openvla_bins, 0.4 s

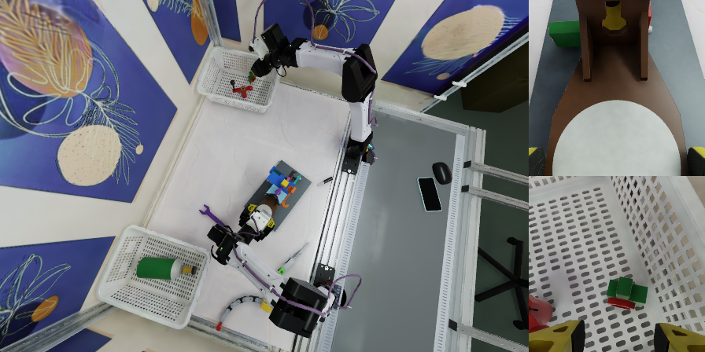R -34 -490 855, -57 -23 79, 57 -80 18, 34. L -7 151 754, 50 -49 71, 77 62 -11, 73. Camera 847, -1 -23 -97

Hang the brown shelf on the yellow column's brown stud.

128 128 128 128 128 128 93 133 121 128 128 128 128 89
